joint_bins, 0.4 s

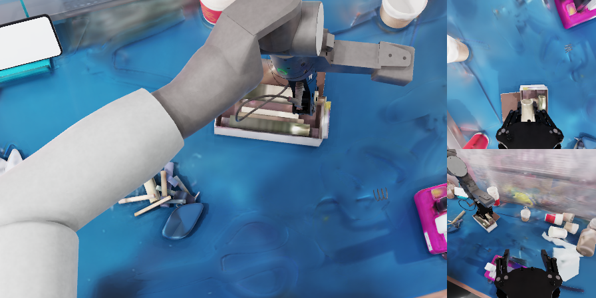R joints -53 30 79 -127 33 42 66, 265 -438 262, 76 32 -57, 38 -93 -1, 70. L joints -77 -6 90 -55 -12 39 -70, 433 -146 76, -7 -23 -97, -95 31 0, 24. Camera 164 36 973, 23 -4 -97, -18 -98 0

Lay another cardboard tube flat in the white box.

128 128 128 128 128 128 128 255 126 127 136 130 116 126 135 69
